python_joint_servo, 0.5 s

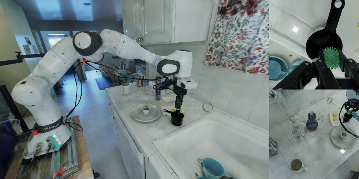R joints -5 49 -30 -75 26 118 25, 667 -331 97, 0 -1 -100, 89 46 0, 30. Camera 158 -687 486, 47 80 -38, 85 -53 -7
arm.servo_j([-0.095, 0.856, -0.527, -1.305, 0.445, 2.059, 0.434])
arm.gripper.move(0.030)

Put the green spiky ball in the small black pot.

arm.servo_j([-0.089, 0.836, -0.529, -1.332, 0.442, 2.050, 0.429])
arm.gripper.move(0.000)
